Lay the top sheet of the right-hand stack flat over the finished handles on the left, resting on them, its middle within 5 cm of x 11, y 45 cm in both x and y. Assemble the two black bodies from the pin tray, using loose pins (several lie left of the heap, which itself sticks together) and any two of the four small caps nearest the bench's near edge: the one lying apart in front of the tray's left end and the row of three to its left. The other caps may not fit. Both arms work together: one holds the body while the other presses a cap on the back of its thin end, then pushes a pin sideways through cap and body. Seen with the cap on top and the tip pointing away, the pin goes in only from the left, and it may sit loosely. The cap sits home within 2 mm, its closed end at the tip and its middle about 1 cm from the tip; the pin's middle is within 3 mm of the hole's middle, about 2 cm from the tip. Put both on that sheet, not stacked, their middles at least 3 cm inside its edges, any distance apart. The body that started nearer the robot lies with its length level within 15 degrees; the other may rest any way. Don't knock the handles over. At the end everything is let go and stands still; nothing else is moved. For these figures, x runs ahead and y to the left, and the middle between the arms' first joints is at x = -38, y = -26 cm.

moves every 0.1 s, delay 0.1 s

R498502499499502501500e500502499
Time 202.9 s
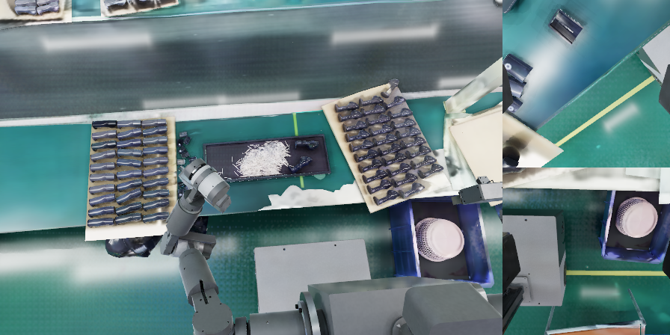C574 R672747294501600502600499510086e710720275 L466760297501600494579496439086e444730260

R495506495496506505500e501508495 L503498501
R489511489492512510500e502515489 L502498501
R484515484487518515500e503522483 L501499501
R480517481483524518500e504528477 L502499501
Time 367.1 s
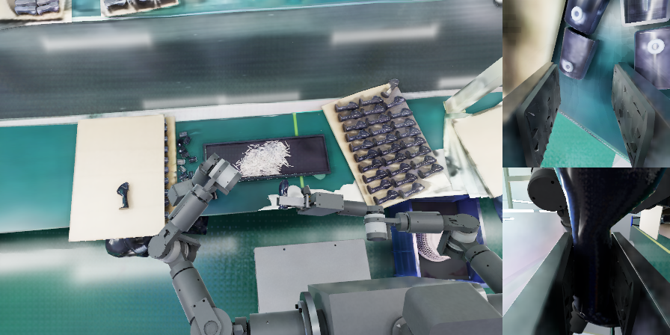C574 R520731291402481507481598501017e662741272 L443777298462591480581542541029e439724257

L500488500
L500492500
L500498500
hold
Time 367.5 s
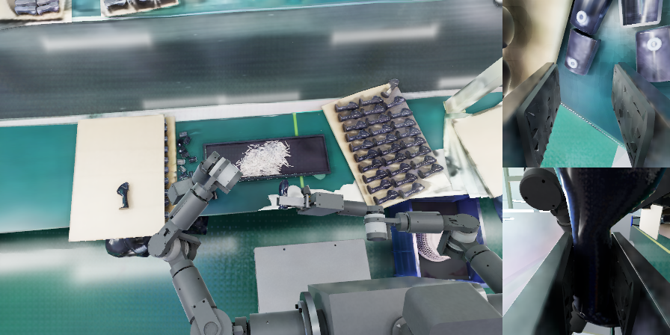C574 R520731291402481507481598501017e662741272 L443774298462591481581542541029e438723258

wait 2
L503503503503498493500e492500494
L511504510511494478500e476500479
L516496517518492468500e465499467
L511489516516494475500e471498471
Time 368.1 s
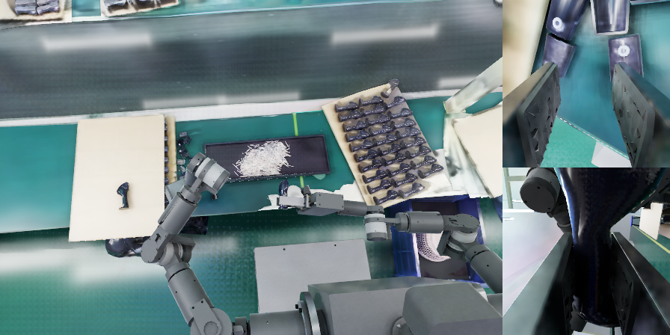C574 R520731291402481507481598501017e662741272 L446774302484598490585519549029e434722254

L504492508508497489500e487499486
L501498501502499498500
hold
hold
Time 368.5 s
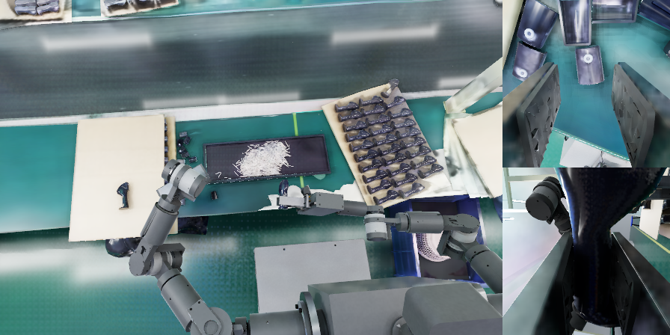C574 R520731291402481507481598501017e662741272 L448771305500600500585500553029e427722247

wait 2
L501509501500497500500e501503499
L501524502500492500500e503509495
L500527502500491500500e503511494
L500514500499496500500e502506497
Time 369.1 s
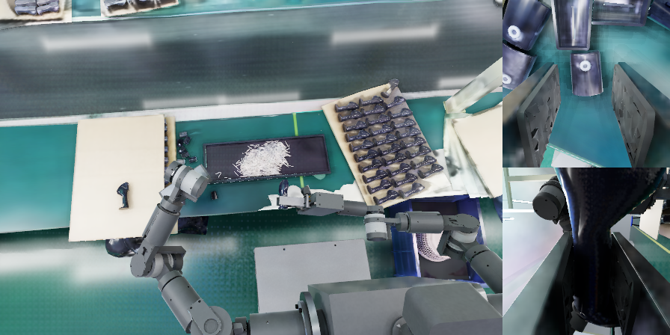C574 R520731291402481507481598501017e662741272 L449777305500600500580500559029e428724246

L500503500
hold
hold
hold
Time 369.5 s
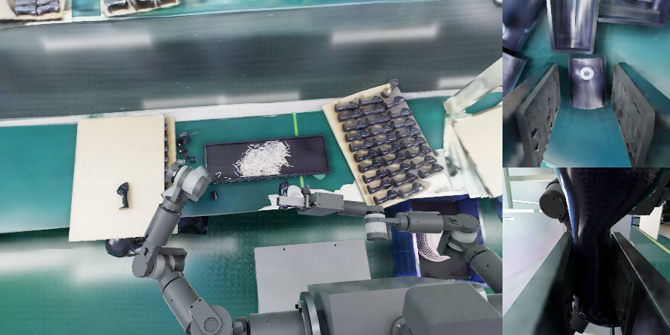C574 R520731291402481507481598501017e662741272 L449780305500600499579500561029e428725246

L500500500500500500493
L500500500500500500493
L501500500501500500486
L500500500500500500486
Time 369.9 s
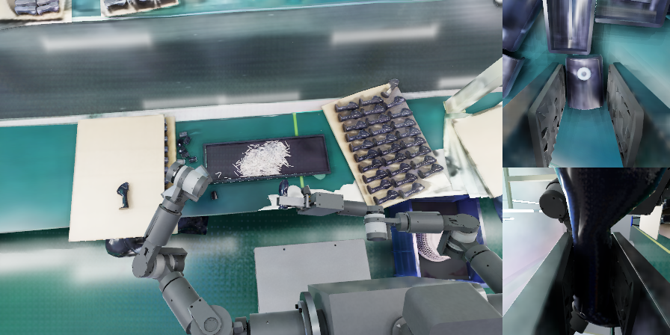C574 R520731291402481507481598501017e662741272 L449780305500600500579500561021e428725246

L500500500500500500489
L500500500500500500493
L500500499500500500493
L500500500500500500493
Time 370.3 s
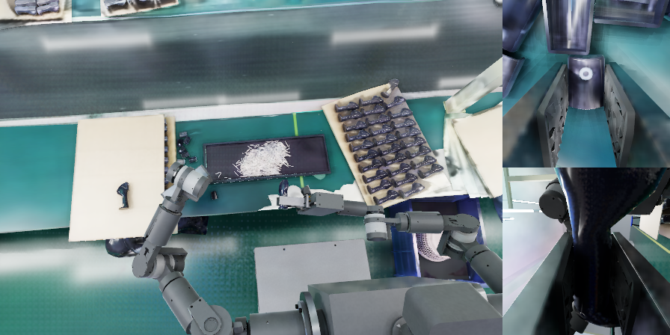C574 R520731291402481507481598501017e662741272 L449780305500600500579500561019e428725246

hold
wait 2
L500493500e499498501
L500481500e499493505
L500479500e499493505
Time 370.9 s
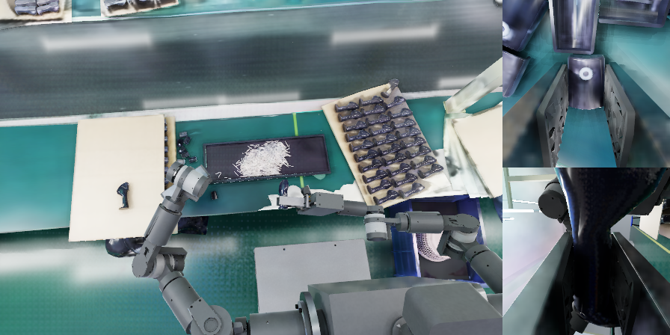C574 R520731291402481507481598501017e662741272 L449778305500600499579501561019e428725246

L500489501e499496502
L500498500
hold
hold
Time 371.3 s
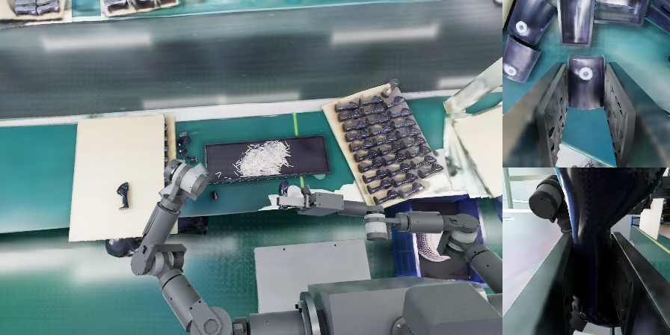C574 R520731291402481507481598501017e662741272 L449774305500600500579500561019e428723249

hold
L507496503500501499490e502499504
L525486509500506497490e510494516
L548472515500512496490e519487530
L566458517500517496490e529477542
L575445514500521498490e538466548
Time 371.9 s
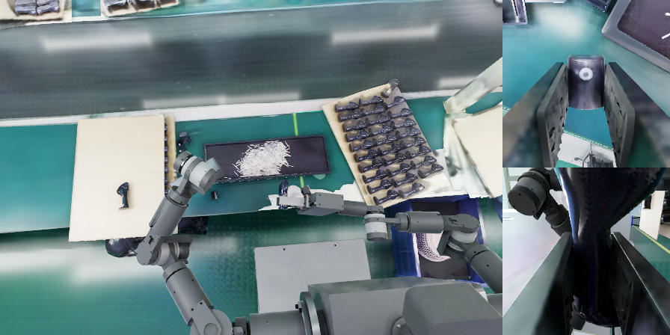C574 R520731291402481507481598501017e662741272 L463765309504600499586497551019e434718257

L575436507501524502490e545455547
L570432498501526506490e550447541
L561433489502525510490e551443532
L549439484503522512490e549444521
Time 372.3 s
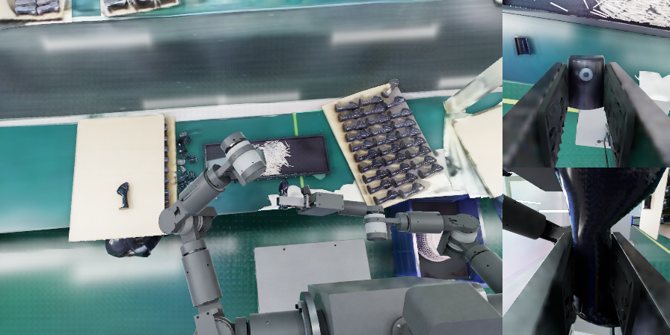C574 R520731291402481507481598501017e662741272 L493739310499600498598501518019e453700274

L537449483503518513490e544451512
L525463485502513511490e534462505
L514478490501507507490e520477501
L505491496501503503490e507491500
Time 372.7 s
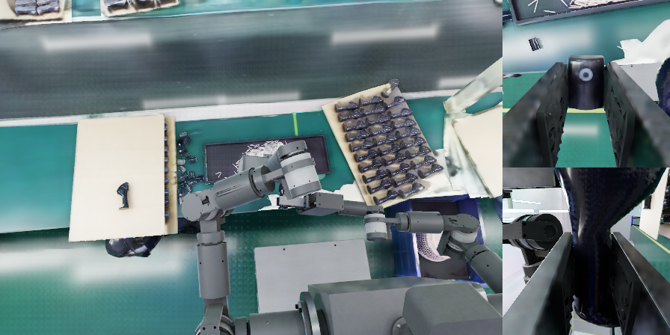C574 R520731291402481507481598501017e662741272 L507720304483598504598517495019e469682280

L501498499
hold
hold
hold
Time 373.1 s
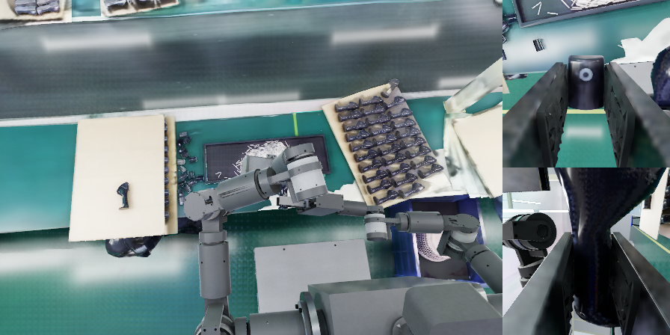C574 R520731291402481507481598501017e662741272 L508718303481598506598519494019e471679279

L512503498e504495500
L537508493500502498490e514482498
L553514487499503497490e521474496
L542512488e519478496
L518506494e509490498
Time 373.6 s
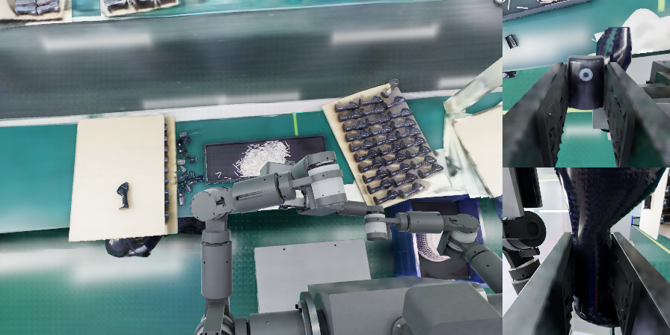C574 R520731291402481507481598501017e662741272 L523723299483599504598517491019e476673279

L503501499
hold
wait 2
L500501505500500498490
L500503509501499497490
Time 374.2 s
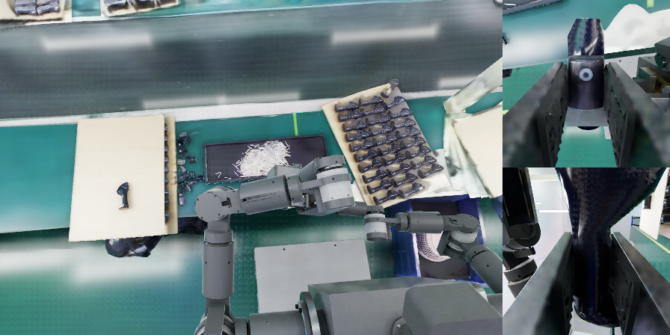C574 R520731291402481507481598501017e662741272 L526724298484599504598516491019e478671278

L500503509502499497490
L500502505
L500502505
L500503506500499499490
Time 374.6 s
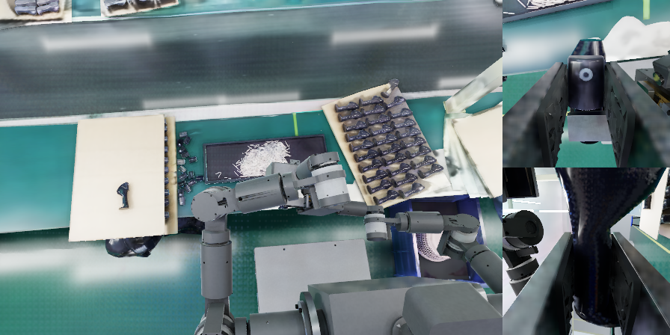C574 R520731291402481507481598501017e662741272 L525724301487599506599514492019e476672278

L500503506501499498490
L500503504
L500504503
L499505502
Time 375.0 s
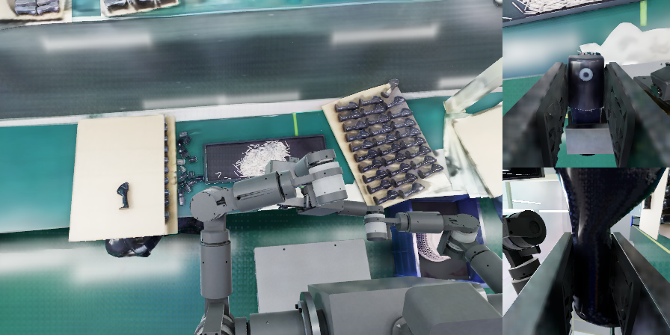C574 R520731291402481507481598501017e662741272 L526725303489599507599512493019e475673279

L499505501
L499504501
L500504501
L500503500
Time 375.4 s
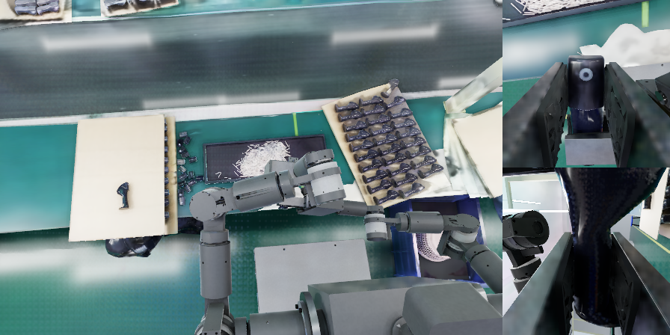C574 R520731291402481507481598500017e662741272 L525727304489599507599512493019e475674279

L499503500
L499503500
L499503500
L500503501
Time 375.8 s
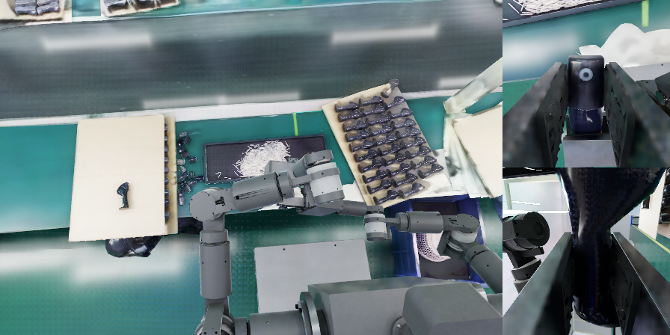C574 R520732291402481507481598499017e662741272 L525729304489599507599511492019e475675279

L500502501
L499502500
L499502500
L499502501
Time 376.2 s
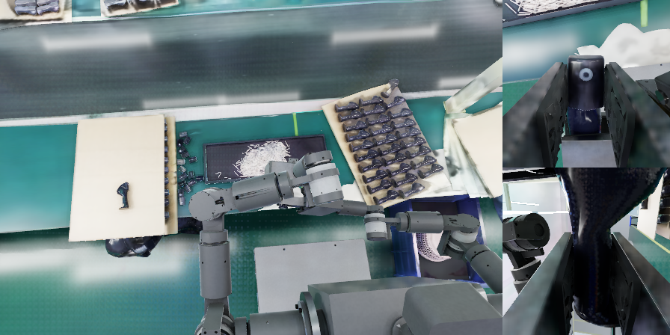C574 R520732291402482507482598499017e662741272 L526730304490599507599511492019e474675279

L499502501
L499503500
L500503500
L499502501
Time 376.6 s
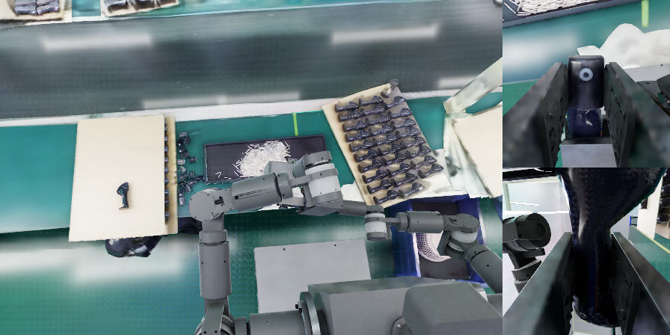C574 R520733291402482507482598499017e662741272 L526730304490599507599511492019e474676279

L499502501
hold
hold
hold
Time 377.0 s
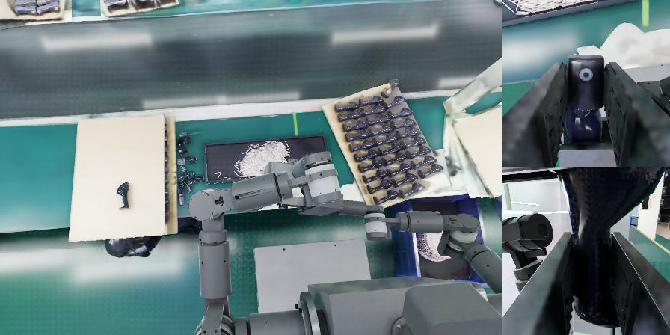C574 R520732292402482507482598499017e662741272 L526731304490599507599511492019e474676279

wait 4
L500498500500500499514
L500496500500500500514
L500491500500500500506
L502487499
